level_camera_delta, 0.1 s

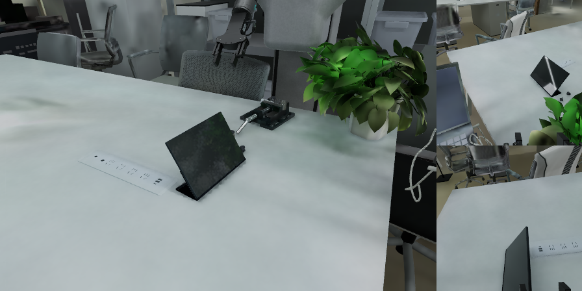R 15 173 715, -33 68 -66, -85 10 52, 47. L 505 75 644, -71 60 -38, -47 0 88, 50. Camera 419, -1 51 86, 100 2 0

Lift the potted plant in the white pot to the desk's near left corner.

done
